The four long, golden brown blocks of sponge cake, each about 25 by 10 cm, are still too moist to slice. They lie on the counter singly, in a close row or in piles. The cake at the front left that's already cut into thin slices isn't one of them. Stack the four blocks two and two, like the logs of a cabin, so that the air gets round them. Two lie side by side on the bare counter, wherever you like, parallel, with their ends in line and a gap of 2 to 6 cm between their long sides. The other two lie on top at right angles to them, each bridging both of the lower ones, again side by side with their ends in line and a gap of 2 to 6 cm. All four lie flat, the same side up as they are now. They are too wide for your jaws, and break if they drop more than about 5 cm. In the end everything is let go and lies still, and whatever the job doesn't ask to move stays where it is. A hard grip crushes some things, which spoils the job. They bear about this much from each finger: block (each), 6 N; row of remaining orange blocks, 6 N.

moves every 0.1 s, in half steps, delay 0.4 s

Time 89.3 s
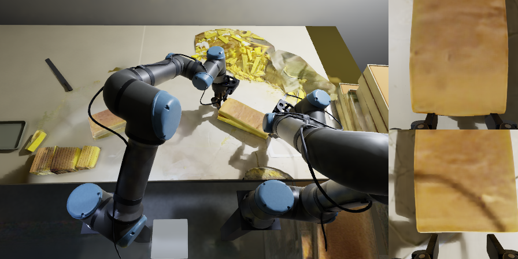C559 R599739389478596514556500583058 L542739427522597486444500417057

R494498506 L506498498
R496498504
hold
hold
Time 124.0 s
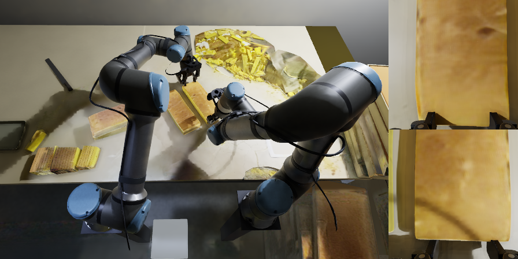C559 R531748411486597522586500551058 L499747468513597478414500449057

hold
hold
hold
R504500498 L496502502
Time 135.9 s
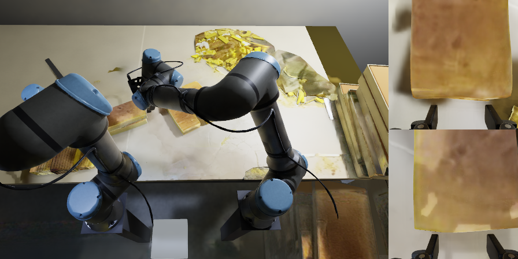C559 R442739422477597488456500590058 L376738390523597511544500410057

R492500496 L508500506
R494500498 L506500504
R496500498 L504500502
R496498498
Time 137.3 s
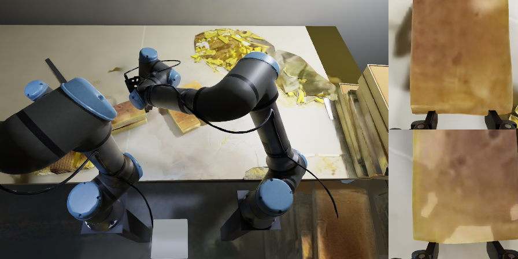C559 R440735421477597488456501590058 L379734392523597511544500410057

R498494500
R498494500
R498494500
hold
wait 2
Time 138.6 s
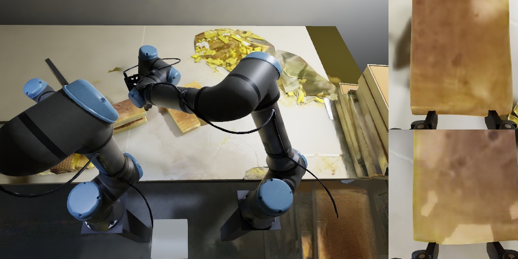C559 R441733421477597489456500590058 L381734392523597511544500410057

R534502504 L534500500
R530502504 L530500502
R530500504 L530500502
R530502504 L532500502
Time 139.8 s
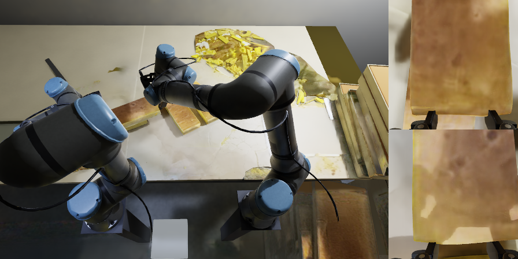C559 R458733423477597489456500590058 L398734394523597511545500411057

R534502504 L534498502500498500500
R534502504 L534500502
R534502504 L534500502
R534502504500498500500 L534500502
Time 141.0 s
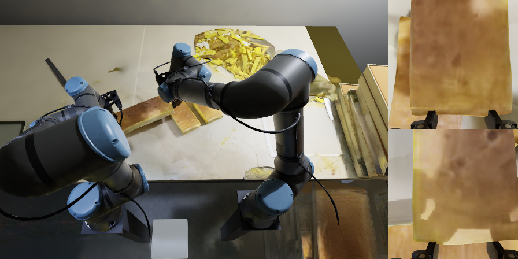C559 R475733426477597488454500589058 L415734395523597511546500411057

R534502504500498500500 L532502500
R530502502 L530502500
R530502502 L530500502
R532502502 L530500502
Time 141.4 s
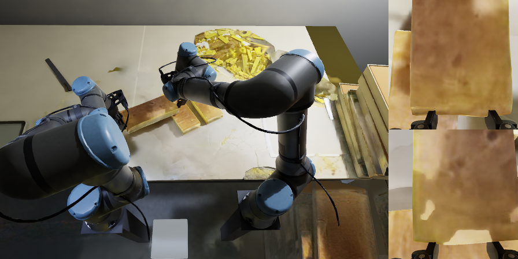C559 R481733427477597488454500589058 L421733396523597512546500411057

R534502502 L532500502
R534502502 L532500502500498500500
R534504502 L532500502
R534502504 L532500504
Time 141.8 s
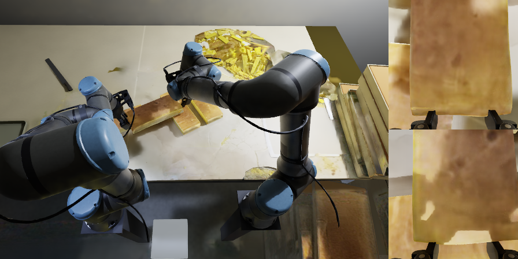C559 R486733427477597488453500588058 L427733396523597512546500411057

R534502504498498500500 L532500504
R532502502 L530498504
R532504500 L528498504
R532502502 L528498504
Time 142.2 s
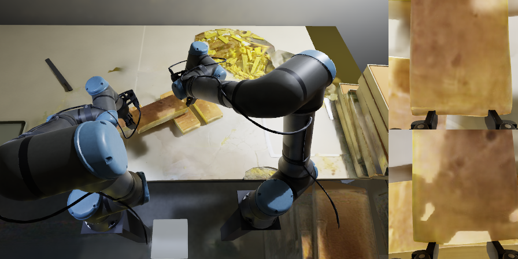C559 R492733428477597488453500588058 L433734396523597512547499412057

R534502504 L532500504
R534502504 L532500502502498500500
R534502502 L532500504
R534502502 L532500504
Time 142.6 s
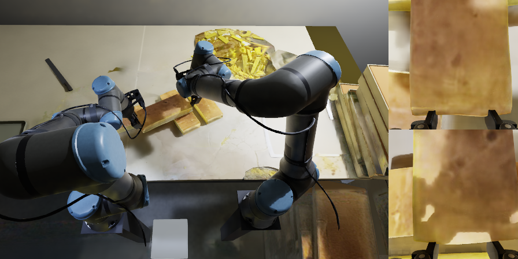C559 R497733429477597487453500588058 L439734397523597512547499412057

R536502502500498500500 L534500502
R532504500 L528500502
R532504500 L528498504
R532504502 L528500504
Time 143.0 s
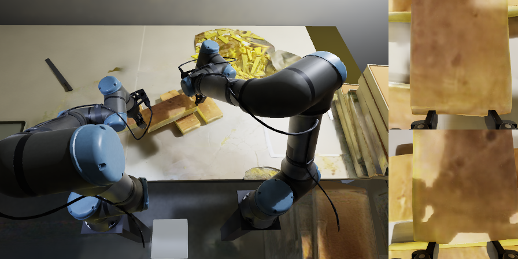C559 R503733430477597488453500588058 L445734397523597512548500412057

R534502504 L532498504
R534502502 L532500504
R534502502 L532498504500498500500
R536504502 L532500504
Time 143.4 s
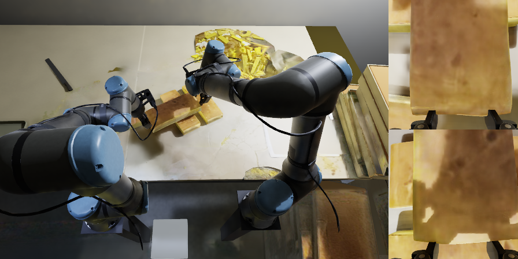C559 R509733430477597488452500588058 L450734398523597512548500412057

R534504502 L532498504
R532504502 L528500504
R532502502500498500500 L528498504
R534502502 L530500504
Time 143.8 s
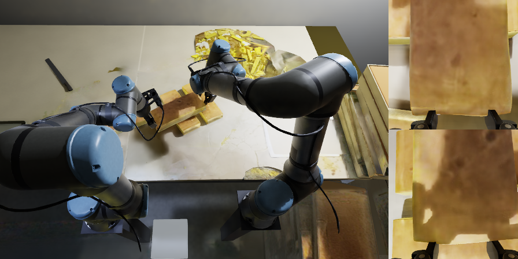C559 R514733431477597488452500588058 L456734398523597512549499413057

R536502500 L532498504
R534504502 L532500504
R534504502 L532498506500498502500
R536504502 L532500506
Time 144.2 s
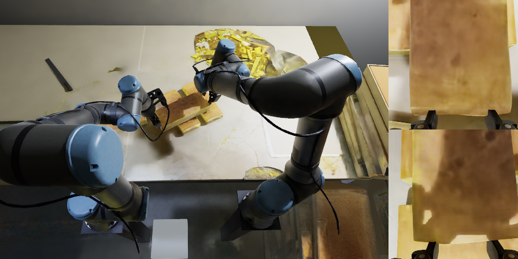C559 R520733432477597488451499587058 L462734399523597512549499413057

R536504500 L532498504
R532502500 L528498504
R528502502498498498500 L526498505
R526504501 L524500505
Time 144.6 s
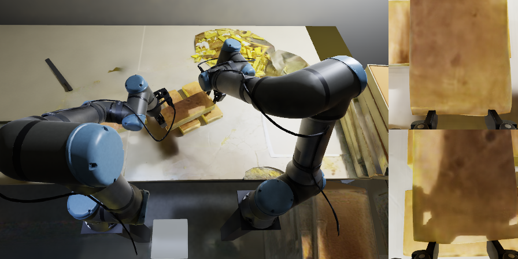C559 R526733433477597488451499587058 L468734399522597512549500413057

R524504503 L522500505
R522506501 L518500505
R520506501 L516500505
R518506499 L516500503
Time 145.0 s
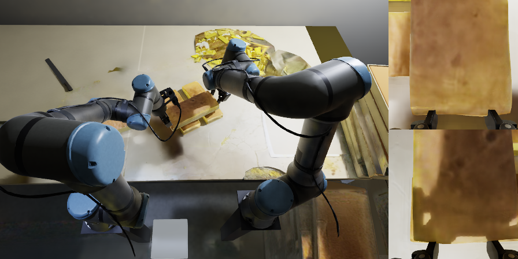C559 R531733433478597487450500587058 L473734399522597512549500413057

R518506499 L514500503
R516506499 L512498503502498500500
R516506499 L512498503
R512506499 L510498503
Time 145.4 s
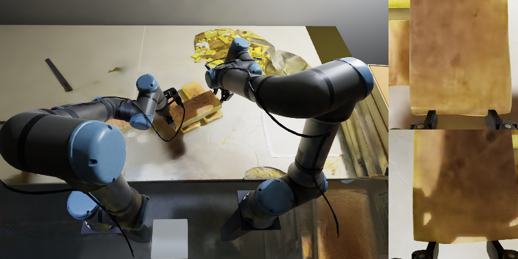C559 R534733434478597487450500587058 L476734400522597512549500413057

R510508497 L506502502
R508510498 L502504504
R506512498 L502506502
R506514498 L502508502
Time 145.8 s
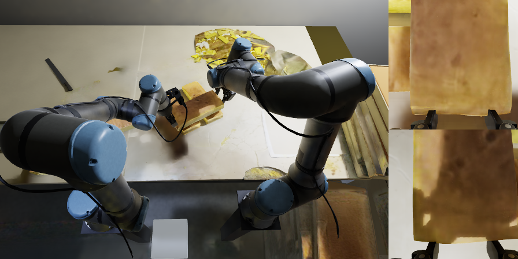C559 R536733434478597487450500587058 L479734400522597513550500413057

R506514498 L502506500
R506512498 L502504500
R504510498 L500504500
R502510498 L500504500
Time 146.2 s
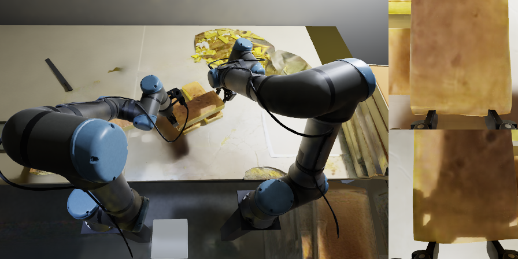C559 R537734434478597487450500587058 L479735400522597513550500413057

R502512498 L498506502
R502512498 L498506502
R504512498 L500506500
R504512498 L500506500
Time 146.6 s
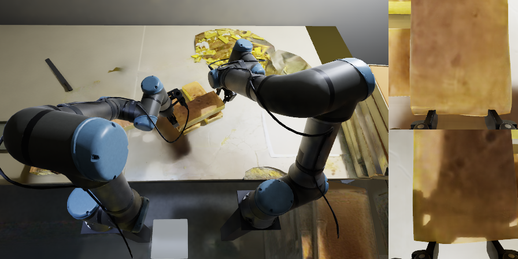C559 R537735434478597487450500587058 L479736400522597513550500413057

R504512496 L500506500
R502510496 L498504502
R502510496 L498504500
R502510498 L498504500
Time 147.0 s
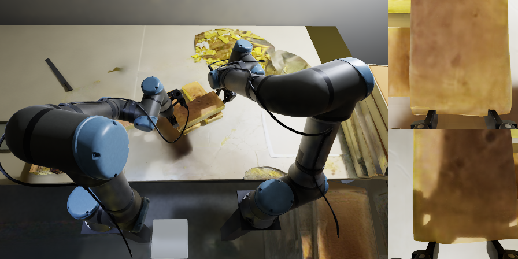C559 R537736434478597487450500587058 L480737400522597513550500413057

R502512498 L498506500
R502510498 L498504500
R502508498
R502506498
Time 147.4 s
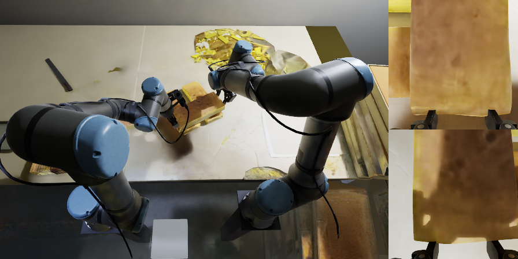C559 R537737434478597487450500587058 L480737400522597513550500413057

R502506498
R502506498
R502506498
R502506498
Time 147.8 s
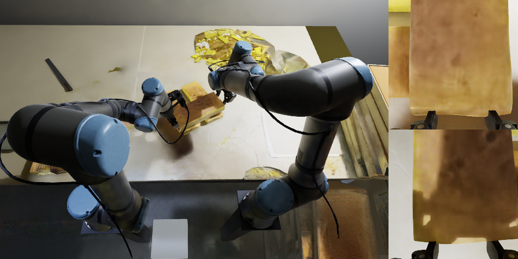C559 R537737434478597487450500587058 L480738400522597513550500413057

R502506498
R502506498
R502506498
R502506498
R502506498
R502506498
R506506500 L494500498
R508506502 L492500496
R516504505 L481498491
R521502509 L473496487
R518502507 L477496489
R510492501 L488486495
R504482498 L496476498
R504470500 L496466500
R504468500 L496466502
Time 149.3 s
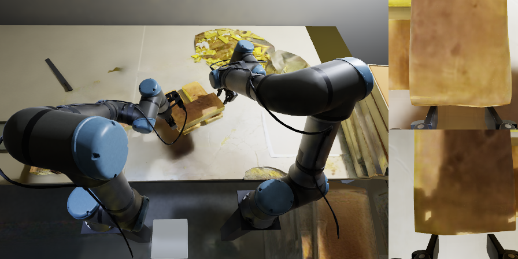C559 R540737436477597487450500587058 L476737398522597513550500413057

R504468500 L496466502
R504476500 L496470502
R504476500 L496470502
R504474500 L496470502
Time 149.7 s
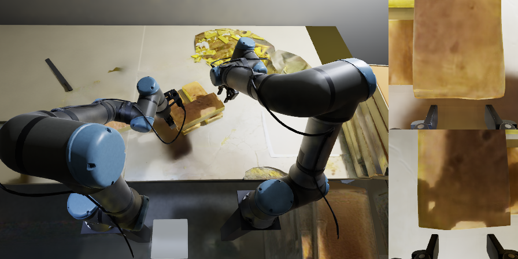C559 R540732436478597487450500587058 L476733398522597513550500413057

R504468500 L496466502
R504468500 L496466502
R504470500 L496464502
R504476500 L498470502
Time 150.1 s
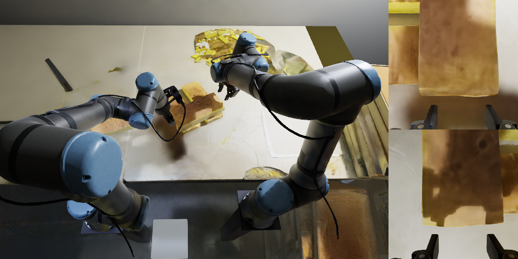C559 R540727435478597487450500587058 L476727398522597513550500413057

R502488500 L498482502
R504498500 L498494500
hold
R504502500
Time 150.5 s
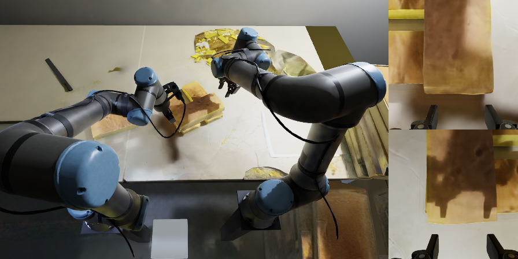C559 R540721436478597487450500587058 L476722398522597513550500413057

R504502500
R504502500
hold
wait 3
L492502504
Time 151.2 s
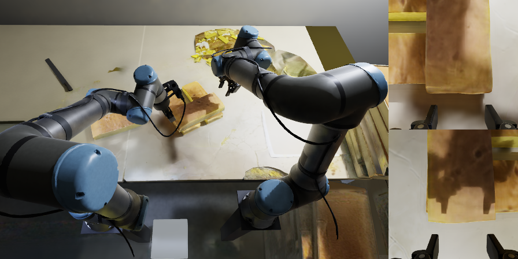C559 R540721436478597487450500587058 L476721398522597513550500413057

L473504512
L441508523498502502500
L410512533498504502500
L384514539498506504500
L360518540498506504500
L342522533498506504500
L325524524498506502500
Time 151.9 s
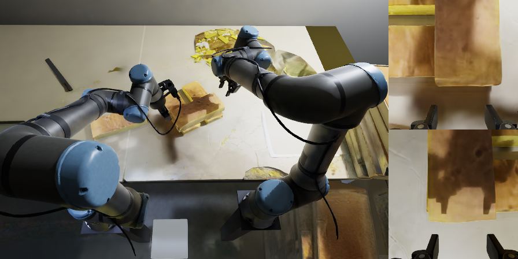C559 R540721436478597487450501587058 L467722401521597512549500413057

L316524510498506500500
L312522497498506500500
L315522482498508498500
L322522470498508498500
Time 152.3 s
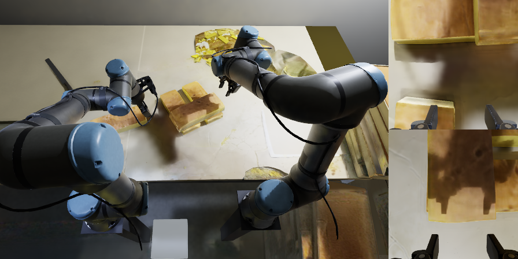C559 R540721436478597487450501587058 L440725408519597511546501411057

L333522459500508496500
L349520452502506496500
L367516447502506496500
L389514448
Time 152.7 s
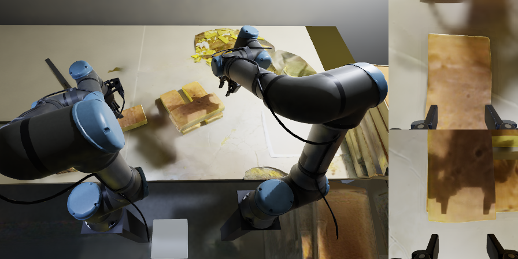C559 R540721436478597487450501587058 L406729406520597509542499409057

L411512453502504498500
L434510462
L461506476
L483504489
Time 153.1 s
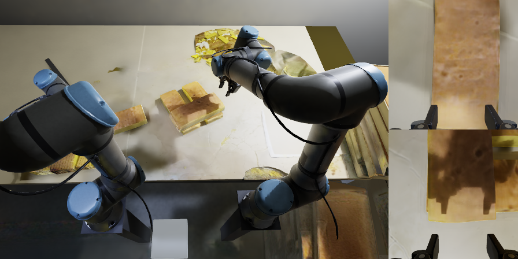C559 R540721436478597487450501587058 L381732397523597509539499408057

L496502498
hold
hold
hold
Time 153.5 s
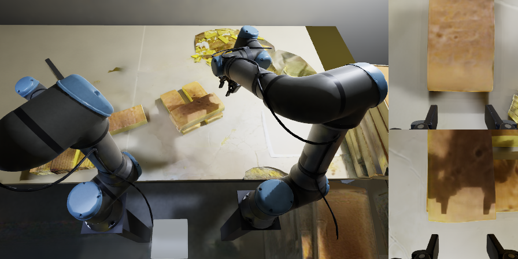C559 R540721436478597487450501587058 L372733392523597510538500407057

hold
R486502503
R444506509
R385512517502504500500
R325516518502508498500
R282522510502510498500
R249528492502510498500
R234532469502510500500
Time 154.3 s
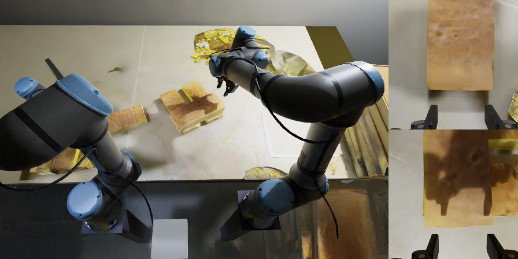C559 R532722437478597487451501587058 L372733392523597509538500407057

R230534445500510502500
R248532430500510502500
R281530420498510502500
R332524427500508502500
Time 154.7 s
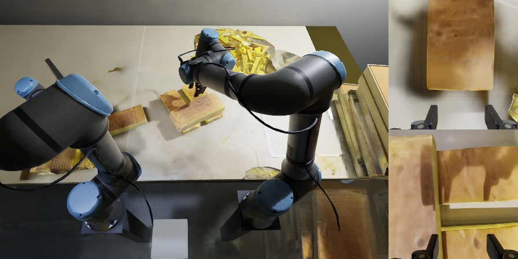C559 R489727436479597489456500590058 L372733392523597509538500407057

R393516448
R450506475
R486500495
hold
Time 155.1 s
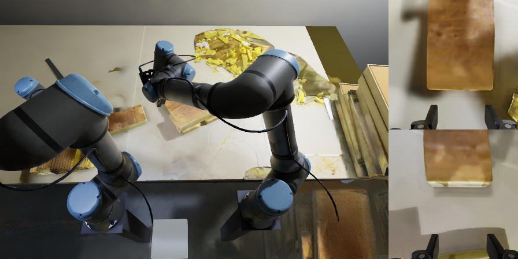C559 R449732423477597490462500593058 L372733392523597509538500407057

hold
hold
hold
R500510500 L504512500
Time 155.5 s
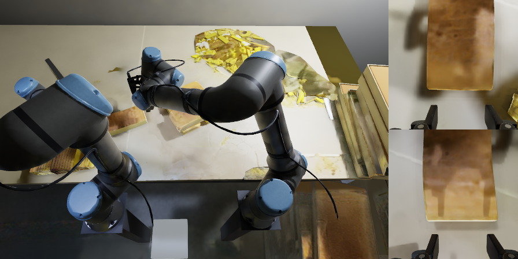C559 R443733420476597491462500593058 L372733392523597509538500407057

R500522498 L508522500
R502530498 L510530497
R502528496 L510528499
R502522496 L508522500
R500520498 L506520500
R500520498 L504518500
R500520498 L502520500
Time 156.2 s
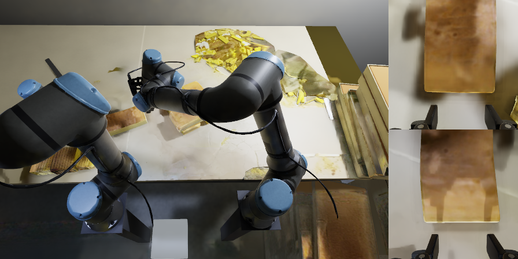C559 R443737420476597491462500593058 L373737391523597509538500407057

R502518498 L502518500
R500518498 L502516498
R500516498 L502514498
R500514498 L502514500
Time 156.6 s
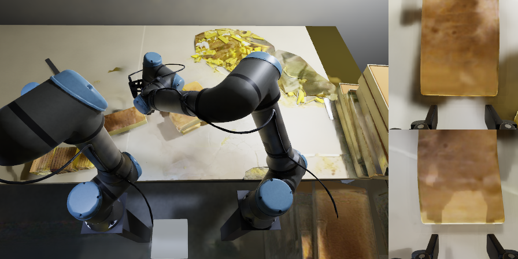C559 R443740420476597491462500593058 L373740392523597509538500407057

R500512498 L502512500
R500512498 L502512500
R500512498 L502510498
R502510498 L502510500
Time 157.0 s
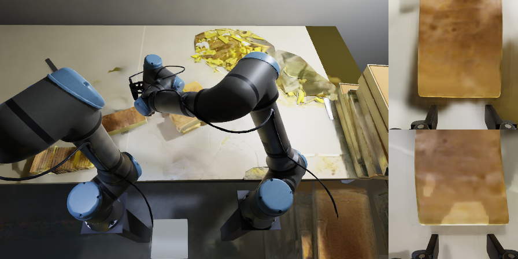C559 R443743420476597491462500593058 L373743392523597509537500407057

R502510498 L502508500
R500508498 L502508500
R500508498 L502506498
R500508498 L502506498
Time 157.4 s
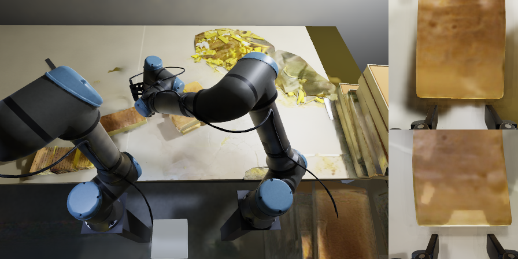C559 R443745420476597491462500593058 L373745392523597509538500407057

R500506498 L502506500
R500506498 L502506500
R500506498 L502506500
R500508498 L502506498
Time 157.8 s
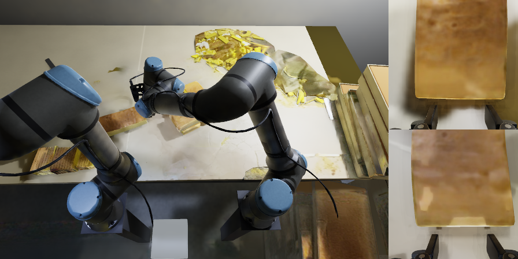C559 R443746420476597491462500593058 L373746392523597509537500407057

R500508498 L502508498
R502508498 L502508498
R502508498 L502508500
R500508498 L502506500
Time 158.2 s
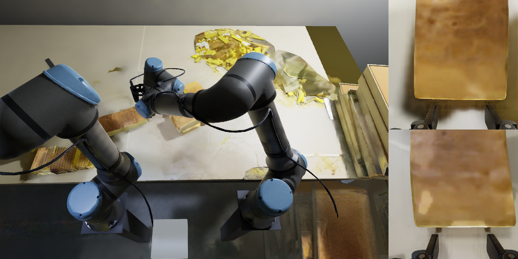C559 R443747420476597491462500593058 L373747392523597509538500407057

R500506498 L502504500
hold
hold
hold
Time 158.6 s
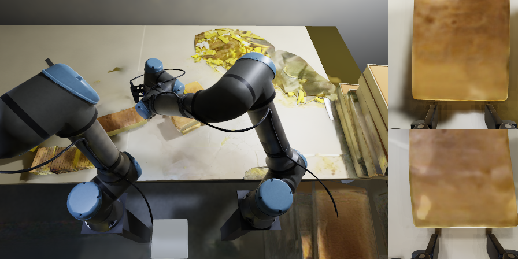C559 R443748420476597491462500593058 L373748392523597509538500407057

hold
R494500496 L510500503
R490500495 L518500507
R486500495 L523500509
R490500497 L516500507
R490498499 L510498503
